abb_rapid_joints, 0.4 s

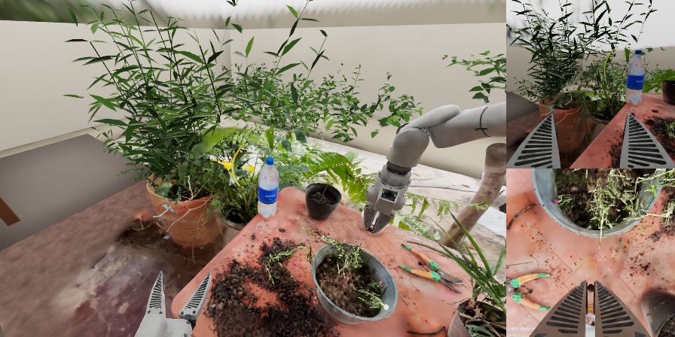R joints 63 -50 -145 -72 1 40 52, 527 -379 136, 0 -1 -100, 57 82 -1, 11. L joints 112 1 3 -121 3 -23 3, 357 209 137, 99 0 -14, 0 -100 0, 119. Base. Camera 49 24 685, 84 0 -54, 0 -100 0
T_ROB_R: MoveAbsJ [62.9,-49.6,-144.8,-72.1,1.0,40.0,51.6], vmax, fine, tool0;
T_ROB_R: g_MoveTo 10.9;
T_ROB_L: MoveAbsJ [112.3,0.6,3.3,-120.7,2.5,-23.5,3.3], vmax, fine, tool0;
T_ROB_L: g_MoveTo 119.0;
Set_base [0.0,0.0,0.0];

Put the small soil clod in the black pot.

T_ROB_R: MoveAbsJ [62.9,-41.3,-142.4,-67.6,7.0,38.8,54.6], vmax, fine, tool0;
T_ROB_R: g_MoveTo 8.5;
Set_base [0.0,0.0,0.3];
